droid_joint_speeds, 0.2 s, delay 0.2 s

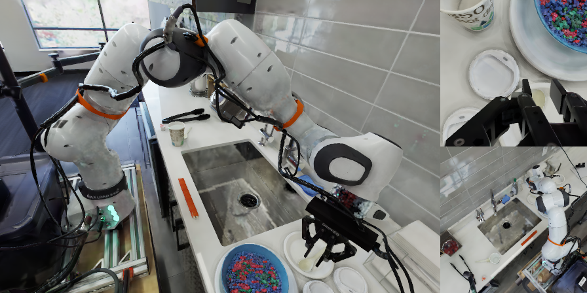R joints -23 39 -14 -89 -9 117 -53, 499 -416 107, -33 -13 -94, -38 92 1, 29. Camera 129 -602 657, 33 76 -56, 93 -36 5

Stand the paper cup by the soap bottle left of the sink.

[0.18, 0.31, -0.14, 0.30, -0.40, -0.29, -0.05, 0.07]
